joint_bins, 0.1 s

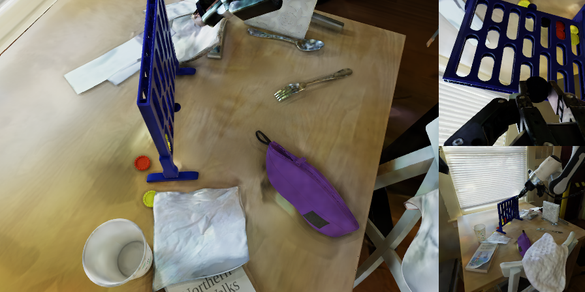R joints 16 24 -11 -125 -33 196 19, 701 144 268, 70 16 -70, -35 93 -13, 29. Camera 657 484 531, 4 -45 -89, -100 -9 0

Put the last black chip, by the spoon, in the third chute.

143 135 117 130 149 137 130 1
